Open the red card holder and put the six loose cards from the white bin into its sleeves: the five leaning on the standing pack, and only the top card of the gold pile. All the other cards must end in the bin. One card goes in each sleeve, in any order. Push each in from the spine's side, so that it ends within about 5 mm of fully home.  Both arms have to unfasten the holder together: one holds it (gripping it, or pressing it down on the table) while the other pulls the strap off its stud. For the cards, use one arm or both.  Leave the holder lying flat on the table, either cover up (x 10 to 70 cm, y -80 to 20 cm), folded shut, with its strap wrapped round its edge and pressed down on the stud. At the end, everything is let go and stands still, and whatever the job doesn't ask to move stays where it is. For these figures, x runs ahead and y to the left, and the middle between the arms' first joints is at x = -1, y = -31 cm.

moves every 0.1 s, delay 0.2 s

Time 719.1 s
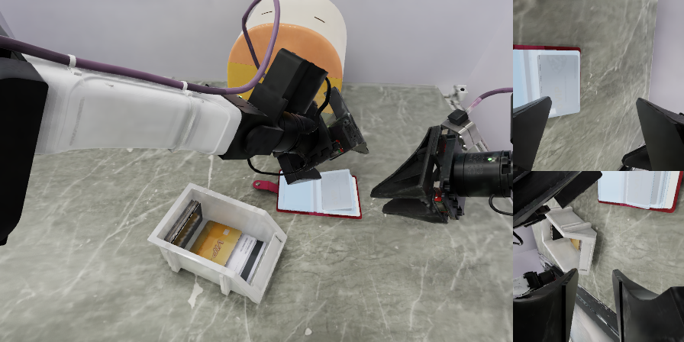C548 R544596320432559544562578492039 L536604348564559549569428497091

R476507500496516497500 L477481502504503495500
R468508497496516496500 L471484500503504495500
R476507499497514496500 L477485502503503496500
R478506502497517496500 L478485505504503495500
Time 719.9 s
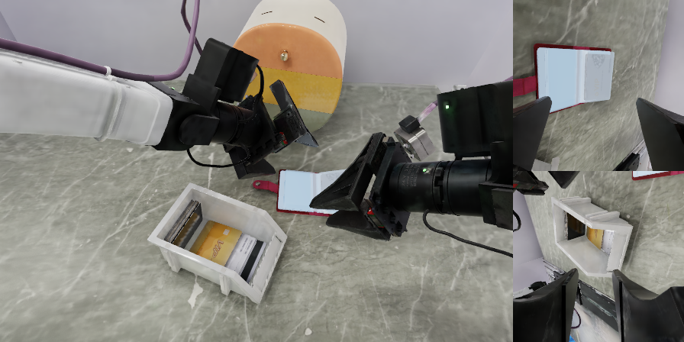C548 R521592312438562548564575485039 L516603350563560549569427500091

R479504511500520497505 L485479517507506495500
R469501509501520496500 L483477521508507494500
R474499511502517498500 L486479519507506495500
R474497519504517499500 L487475523508507495500
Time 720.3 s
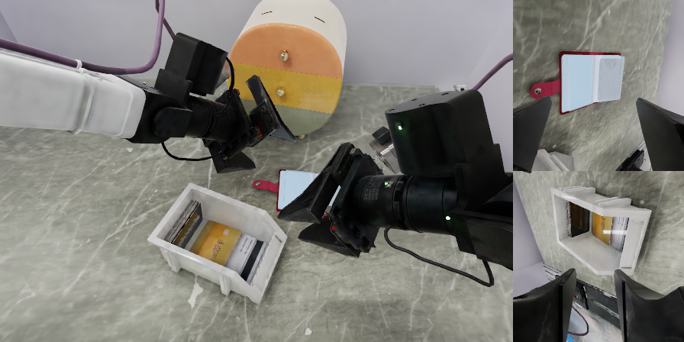C548 R512594307444566549566572479043 L507602355564559549568427498091

R473500524504517499500 L489470526509508494500
R467501523504515499500 L489467530509509494500
R459503523505512500500 L492476523507507496500
R460503527506512501500 L499490511503506498500
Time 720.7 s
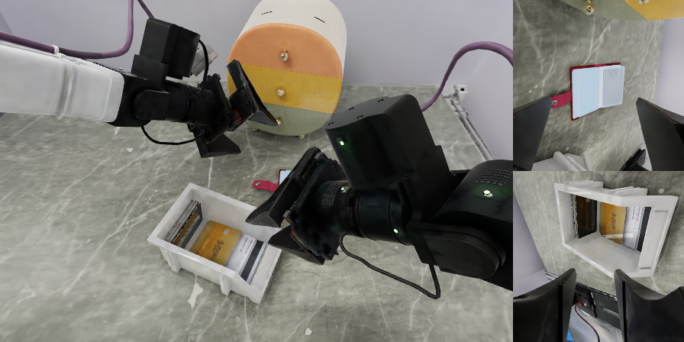C548 R501594308448569551567570474043 L501596363568553552565424492091

R465504529506511501500 L507503499500506499500
R464506530505510501500 L509506496498506499500
R463508529506509502500 L510506497499505499500
R468507527506509502500 L510506497499505499500
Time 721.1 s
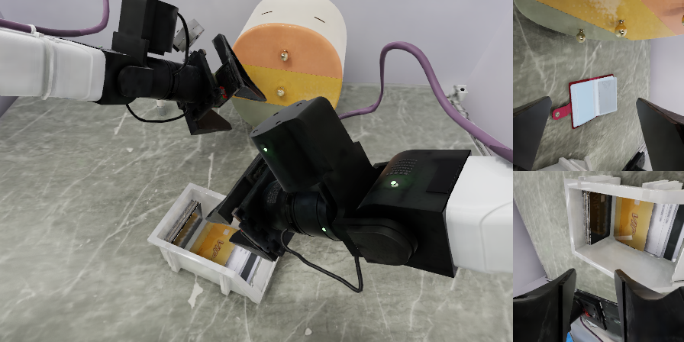C548 R490597311451569553567569473043 L498592367569549553564424489091

R478511522505508502500 L508505499499504500500
R488512519505508502500 L506503500
R493514518505508502500 L505499500
R495519518505508501500 L504498499
